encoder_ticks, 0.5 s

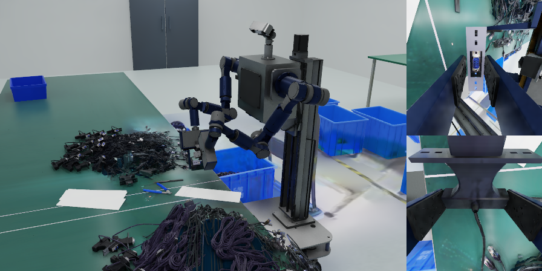R joints -75 123 77 -88 -10 103 -67, 368 36 67, 3 33 -94, 100 -8 0, 74. L joints -106 -118 94 -109 -23 122 -20, 371 98 116, -7 -70 -71, -6 -71 71, 22. Camera 938 1682 857, -32 -88 -34, -94 34 0
1190,3444,2919,1044,1935,3222,1289,74,844,710,3122,808,1783,3431,1822,22

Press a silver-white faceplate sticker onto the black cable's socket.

1190,3444,2919,1044,1935,3222,1289,55,854,706,3135,821,1793,3407,1828,18
